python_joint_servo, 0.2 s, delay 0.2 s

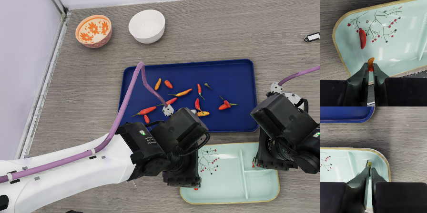R joints 45 89 45 -21 4 48, 212 -69 28, 35 26 -90, -1 -96 -28, 4. L joints -49 85 44 -32 3 -51, 153 75 34, 17 -26 -95, 0 -97 26, 8. Camera 0 0 704, 44 22 -87, 10 -97 -20
right.servo_j([0.786, 1.546, 0.786, -0.367, 0.077, 0.832])
right.gripper.move(0.004)
left.servo_j([-0.854, 1.477, 0.774, -0.555, 0.044, -0.885])
left.gripper.move(0.008)

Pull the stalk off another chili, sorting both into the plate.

right.servo_j([0.786, 1.536, 0.788, -0.366, 0.077, 0.832])
right.gripper.move(0.019)
left.servo_j([-0.853, 1.472, 0.782, -0.567, 0.045, -0.885])
left.gripper.move(0.023)
